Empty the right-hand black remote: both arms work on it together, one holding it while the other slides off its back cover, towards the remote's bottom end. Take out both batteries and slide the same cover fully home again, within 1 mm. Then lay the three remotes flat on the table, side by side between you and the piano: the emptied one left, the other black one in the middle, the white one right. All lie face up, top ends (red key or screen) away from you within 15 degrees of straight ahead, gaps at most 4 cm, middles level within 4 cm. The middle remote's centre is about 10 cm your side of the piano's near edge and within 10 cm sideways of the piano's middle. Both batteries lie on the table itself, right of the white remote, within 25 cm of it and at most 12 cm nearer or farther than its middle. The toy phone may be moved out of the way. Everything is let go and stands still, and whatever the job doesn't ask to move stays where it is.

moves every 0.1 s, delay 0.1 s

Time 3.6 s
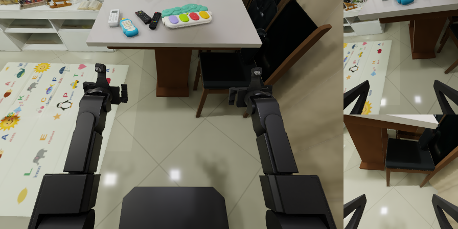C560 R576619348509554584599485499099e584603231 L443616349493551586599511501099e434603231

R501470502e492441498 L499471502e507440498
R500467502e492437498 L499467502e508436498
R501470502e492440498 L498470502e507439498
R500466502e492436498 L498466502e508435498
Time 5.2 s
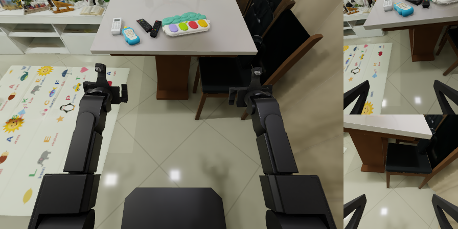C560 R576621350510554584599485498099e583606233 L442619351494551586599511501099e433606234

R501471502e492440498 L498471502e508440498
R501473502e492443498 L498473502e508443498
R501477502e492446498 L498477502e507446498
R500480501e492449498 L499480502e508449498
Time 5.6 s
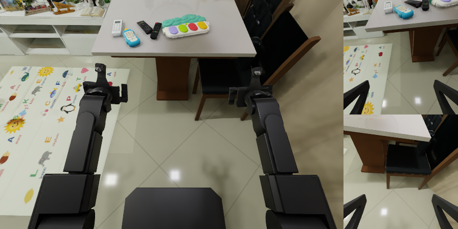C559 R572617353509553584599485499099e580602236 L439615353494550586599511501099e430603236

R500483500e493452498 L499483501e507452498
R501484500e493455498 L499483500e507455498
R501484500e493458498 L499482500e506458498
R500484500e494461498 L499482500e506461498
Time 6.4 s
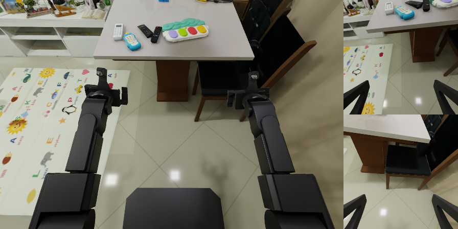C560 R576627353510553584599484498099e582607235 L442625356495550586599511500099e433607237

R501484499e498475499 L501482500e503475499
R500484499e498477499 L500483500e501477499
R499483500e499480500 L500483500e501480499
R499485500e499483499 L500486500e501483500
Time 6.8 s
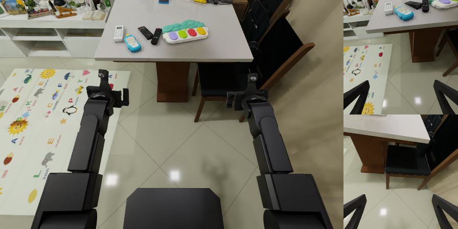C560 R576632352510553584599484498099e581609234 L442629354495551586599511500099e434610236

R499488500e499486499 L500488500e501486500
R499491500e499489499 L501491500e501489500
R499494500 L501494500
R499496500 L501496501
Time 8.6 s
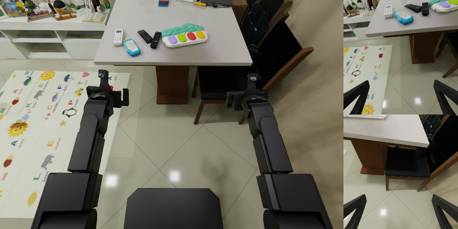C560 R575627354508553584599484500099e582605236 L440624353493551586599511502099e435605235

B520495500
B520495500
B520495500
B520495500
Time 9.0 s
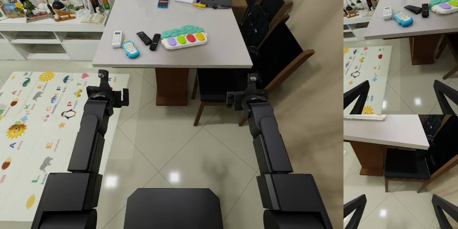C560 R572628352510553584599484498099e576606234 L438626355495551586599511500099e429607236

B520495500
B520495500
B520495500
B520495500
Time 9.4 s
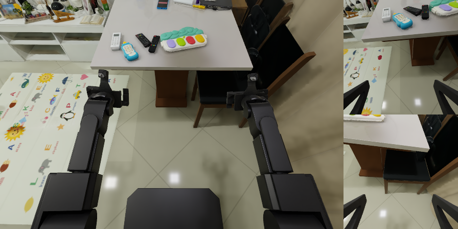C560 R574627354509553584599484500099e581605236 L440624354493551586599511502099e434605235

B520495500
B520495500
B520495500
B520495500
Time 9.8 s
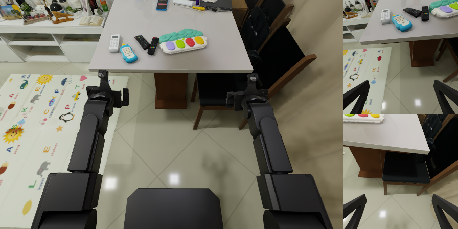C561 R574632354510553584599484498099e579610236 L440629356494551586599511500099e432610237

B519495500
B519495500
B519495500
B520495500
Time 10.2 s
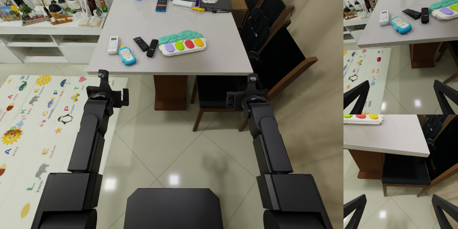C560 R575628353509553584599484499099e581606235 L441625353493551586599511501099e434606235

B520496500
B520496500
B520495500
B520495500
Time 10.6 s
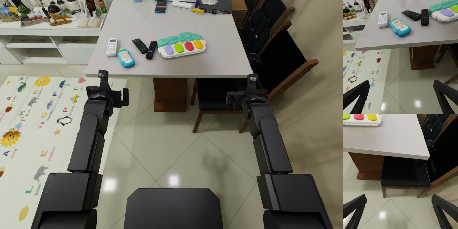C559 R575628354510553584599484499099e580606236 L440625355494551586599511501099e433606237

B520495500
B520495500
B520495500
B520495500
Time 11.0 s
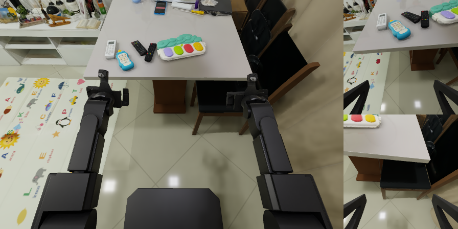C560 R577629352511553584599484497099e581607234 L443626355495551586599511499099e434607237

B520495500
B520495500
B520495500
B520495500
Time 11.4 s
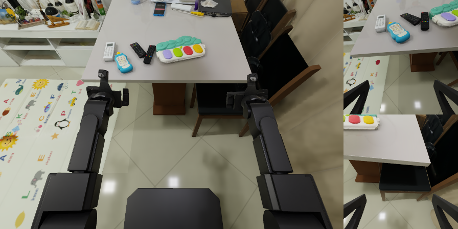C560 R576629351509553584599484499099e582607233 L442627351493551586599511501099e435607233

B520495500
B519495500
B519495500
B519495500
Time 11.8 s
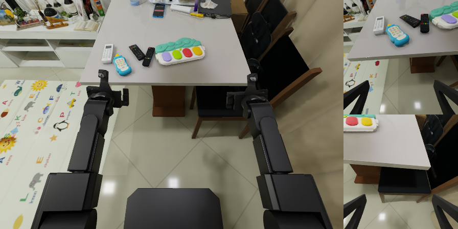C560 R574628352509553584599484499099e580605234 L440625353493551586599511501099e433606234

B520496500
B520496500
B520496500
B520495500
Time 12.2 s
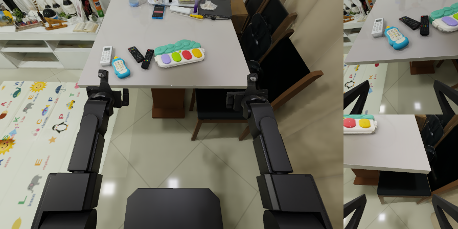C560 R578629354510553584599484499099e584607237 L444626356494551586599511501099e437607237

B520495500
B520495500
B520495500
B520495500
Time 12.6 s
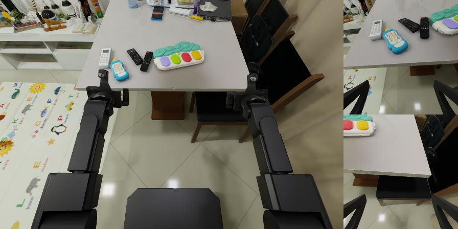C560 R577629351510553584599484499099e582606233 L443626353494551586599511501099e435607234

B520495500
B520495500
B520495500
B520495500
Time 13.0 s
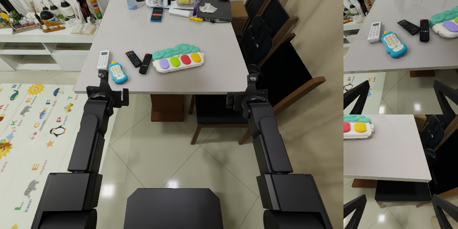C560 R577629351510553584599484499099e582607234 L443626353494551586599511501099e435607235

B520495500
B520495500
B519495500
B519495500
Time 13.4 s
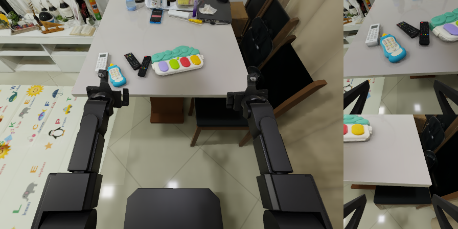C560 R576627351510553584599484498099e582604234 L442624353494551586599511500099e435605234

B519495500
B520495500
B520495500
B520495500
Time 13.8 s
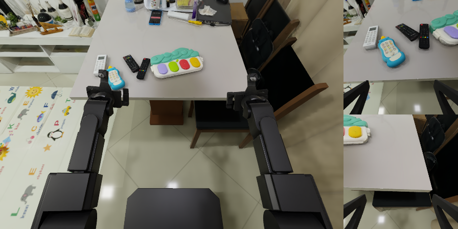C560 R573629353510553584599484499099e579607236 L439626355494551586599511501099e432607236

B520495500
B520495500
B520495500
B520495500
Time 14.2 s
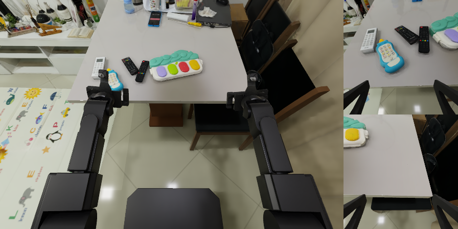C560 R574629351510553584599484499099e580607234 L440627353494551586599511501099e433608234

B520496500
B520496500
B520496500
B520495500
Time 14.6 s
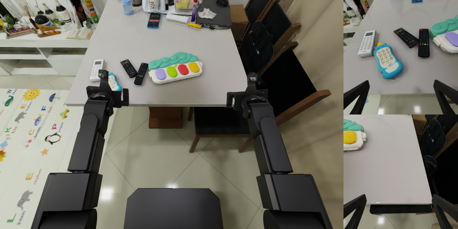C561 R575630351509553584599484499099e582608233 L441628351494551586599511501099e435609233

B520495500
B520495500
B520495500
B520495500
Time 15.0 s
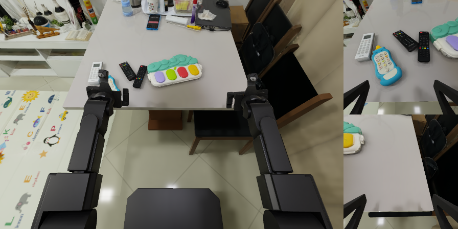C559 R576626357509553584599484499099e582604240 L442623358494551586599511501099e435604240

B519495500
B519495500
B519495500
B520495500
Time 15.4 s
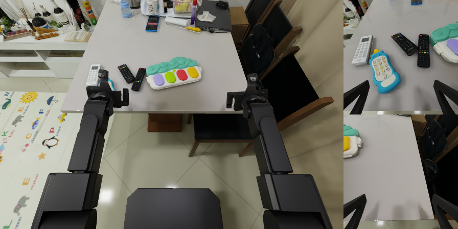C560 R573629350509553584599484499099e579607233 L439626351494551586599511501099e432607233

B520495500
B520495500
B520495500
B520495500
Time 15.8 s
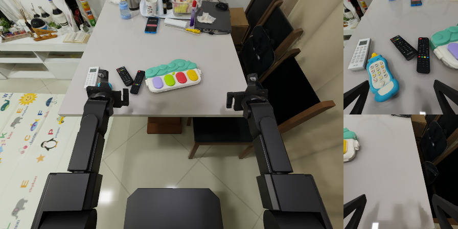C559 R576628354509553584599484499099e582606236 L442625355494551586599511501099e435606237

B520495500
B520495500
B520495500
B520495500
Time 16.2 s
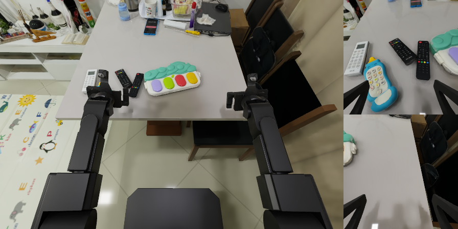C560 R577628352509553584599484499099e583606235 L443626353494551586599511501099e436606235

B520495500
B520495500
B520495500
B520495500
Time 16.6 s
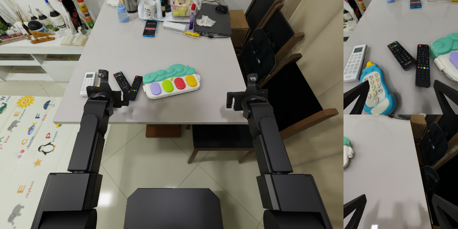C560 R576629352509553584599484499099e582607234 L442627353494551586599511501099e435607235

B520495500
B520495500
B520496500
B520496500
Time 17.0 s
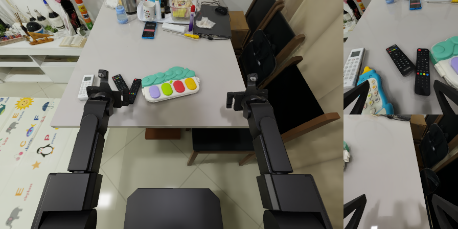C560 R574628353510553584599484498099e579606235 L440625355494551586599511500099e432606237

B515496500
B510497500
B505498500
hold
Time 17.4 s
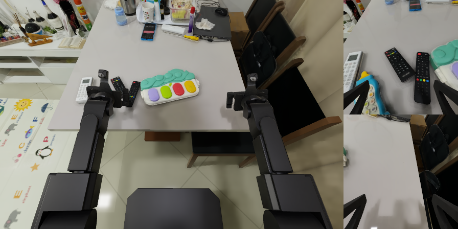C560 R575629351510553584599484498099e580606233 L441626353495551586599511500099e433607235

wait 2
Re514494503
Re528489506
R500498500500498497500e537485509
R504496501e537483512
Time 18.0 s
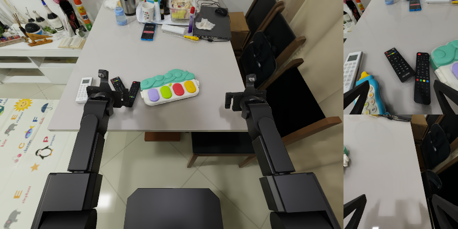C559 R573629351510553584599485497099e584605235 L439626354494551586599511500099e431607236

R498498501e536481515
R498496503e537478519
R503495503e539474522
R504499499e538472522
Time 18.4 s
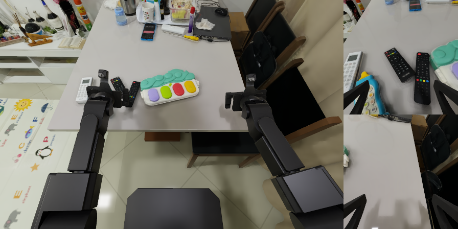C559 R572628352509553585599485498099e594599239 L439626354494551586599511500099e431607236

R503504496e535471522
R502505496e533470524
R505502497e531468526
R506501497e527470525
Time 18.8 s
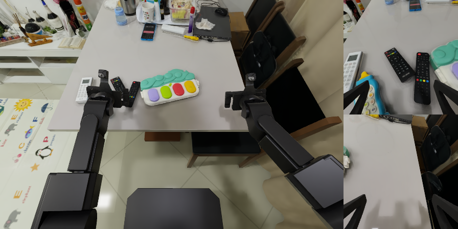C559 R572628353509552585599485499099e604592246 L439626354494551586599511500099e431607236

R506503496
R505505495
R504505496
R505502498
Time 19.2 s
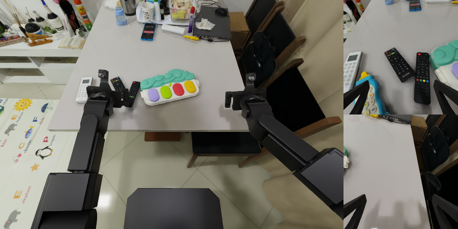C559 R572629352509553584599485499099e609587251 L439626354494551586599511500099e431607236

R505499500
R503498500
hold
hold
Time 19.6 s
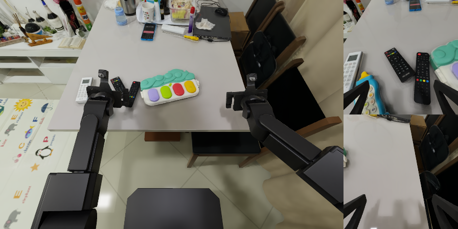C559 R573629352510553584599484498099e610586252 L439626354494551586599511500099e431607236

hold
hold
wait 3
Le486495502
Le472490505
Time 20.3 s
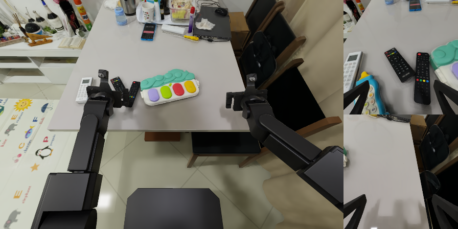C559 R573629352510553584599484498099e610586252 L439626354494551586599510501099e430606236

L500499500500502502500e463485508
L496499499e463483510
Le464481514
L502498501e463478518
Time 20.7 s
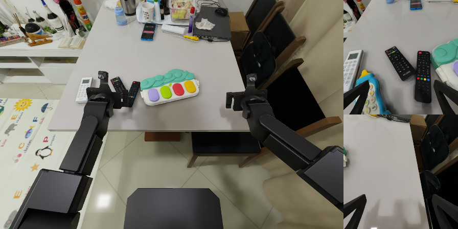C559 R573629352510553584599484498099e610586252 L439627353494551586599511501099e420603238

L499498500e461475520
L497500498e461473520
L498502496e464472521
L498503496e467470523
